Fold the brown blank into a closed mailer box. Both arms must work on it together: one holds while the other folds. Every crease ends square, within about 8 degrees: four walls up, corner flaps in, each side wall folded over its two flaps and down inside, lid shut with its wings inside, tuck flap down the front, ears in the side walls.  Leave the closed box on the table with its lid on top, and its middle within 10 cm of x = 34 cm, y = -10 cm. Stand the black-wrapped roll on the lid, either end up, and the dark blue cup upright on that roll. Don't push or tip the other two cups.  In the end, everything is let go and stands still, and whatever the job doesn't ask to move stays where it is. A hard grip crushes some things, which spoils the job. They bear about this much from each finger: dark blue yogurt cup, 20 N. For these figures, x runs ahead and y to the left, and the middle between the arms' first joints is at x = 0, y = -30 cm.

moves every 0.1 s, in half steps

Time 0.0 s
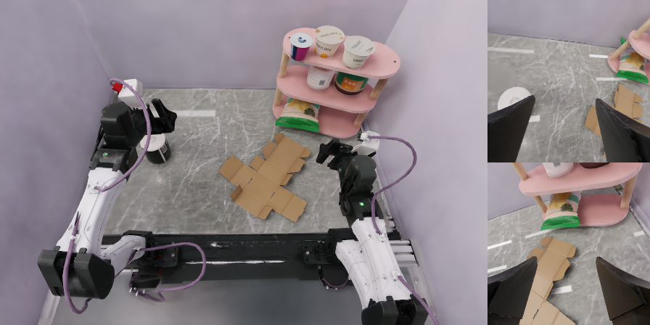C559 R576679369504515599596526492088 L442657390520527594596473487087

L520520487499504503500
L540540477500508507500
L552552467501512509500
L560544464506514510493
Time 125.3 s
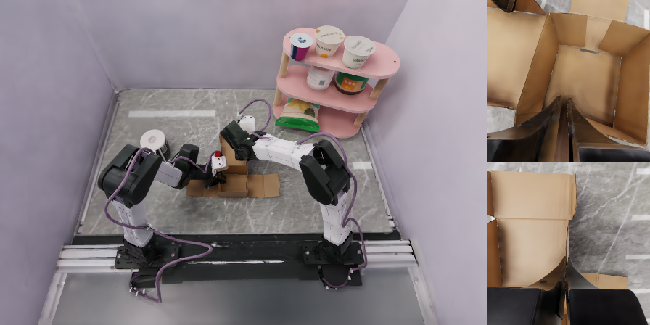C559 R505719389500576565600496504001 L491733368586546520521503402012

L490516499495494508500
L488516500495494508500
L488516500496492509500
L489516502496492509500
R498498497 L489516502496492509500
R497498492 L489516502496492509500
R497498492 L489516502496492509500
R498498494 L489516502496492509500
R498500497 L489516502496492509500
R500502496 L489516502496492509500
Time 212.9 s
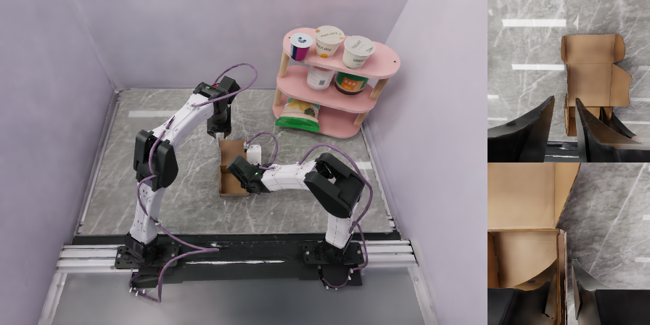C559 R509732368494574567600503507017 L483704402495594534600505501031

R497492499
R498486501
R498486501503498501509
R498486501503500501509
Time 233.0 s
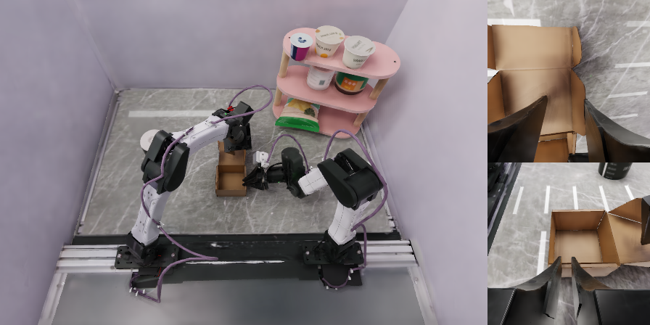C559 R504719358402520498498499600016 L503724398513592536599486501051

R502506499 L503480505
R502506499 L502490503
R502506499
R502506499 L499506498
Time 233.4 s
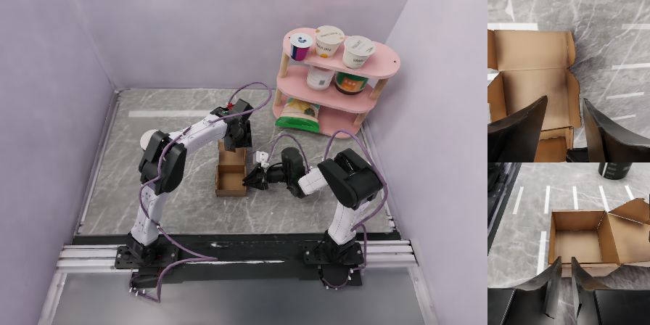C559 R504719358402520498498499600016 L504721399515591538599484500051

R502506499 L499508498
R501506497 L499508498
R502506499 L499508498
R502506499 L499506498
R502506499 L499506498
R501506497 L500506500
R501506497 L500506500
R502506499 L500504500
R502506499 L500504500
R502506499 L500504500498498501487
R502506499 L500504500498498501487
R502506499 L500504500498498501490
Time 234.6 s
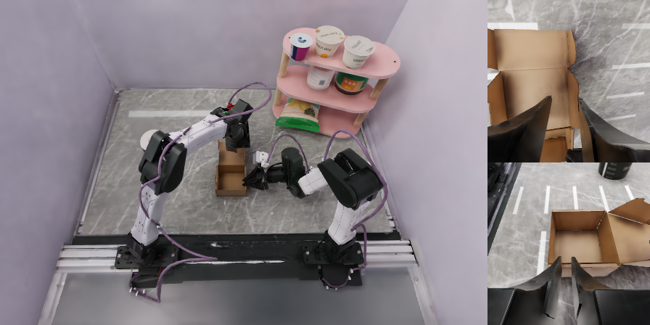C559 R504719358402520498498499600016 L504721399515591538599484500039

R502506499
R501506497
R501506497
R502506499 L500504500498500501482
R502506499 L500504500498500501482
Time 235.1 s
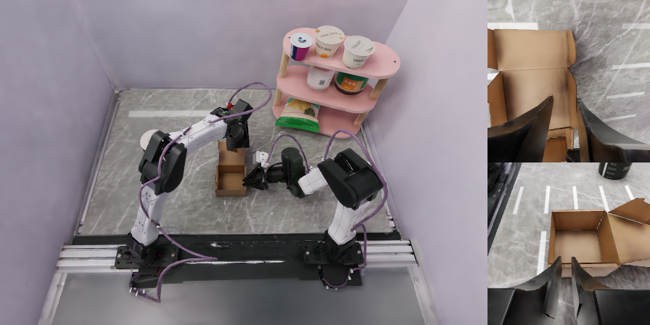C559 R504719358402520498498499600016 L504721399515591538599484500028

R502506499 L500502500498500501487
R502506499
R502506499
R502506499 L501496502
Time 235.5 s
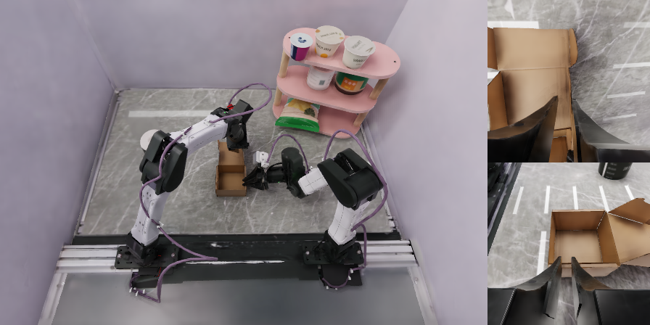C559 R504719358402520498498499600016 L503722399514592537599485500021

R501506497 L501496502
R502506499
R502506499
R502506499
R502506499
R502506499
R502506499
R501506497
R501506497
R501506497
R502506499
R502506499
R502506499
R502506499
R502506499
R502506499
R501506497 L500498500500500500514
